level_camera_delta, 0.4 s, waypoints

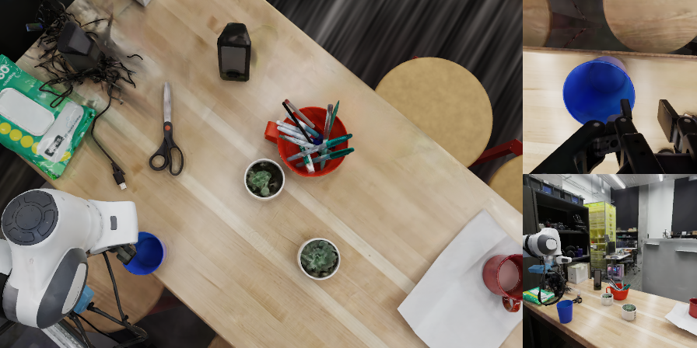R -261 1027 1, 6 100 -8, -78 10 62, 32. Camera 1159, 0 99 11, 100 0 0

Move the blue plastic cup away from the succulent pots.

R509550496501501497501
